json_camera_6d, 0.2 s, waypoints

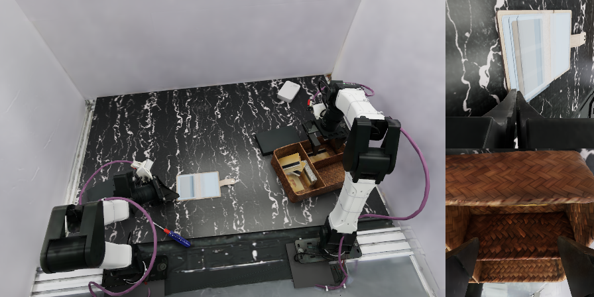R 376 -5 950, 1 54 84, 95 -27 16, 90. L -173 164 936, 64 -18 74, 65 -39 -66, 0. Camera 891, -2 -54 -84
{"right": {"position": [0.376, -0.005, 0.950], "rotation": [-0.309, -0.799, 0.516, 0.951, -0.265, 0.159], "gripper": 0.090}, "left": {"position": [-0.173, 0.164, 0.936], "rotation": [-0.409, -0.903, 0.132, 0.647, -0.389, -0.656], "gripper": 0.000}}

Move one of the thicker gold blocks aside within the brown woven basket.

{"right": {"position": [0.374, -0.021, 0.917], "rotation": [-0.311, -0.804, 0.507, 0.950, -0.269, 0.156], "gripper": 0.091}, "left": {"position": [-0.176, 0.173, 0.941], "rotation": [-0.409, -0.899, 0.156, 0.664, -0.410, -0.625], "gripper": 0.000}}
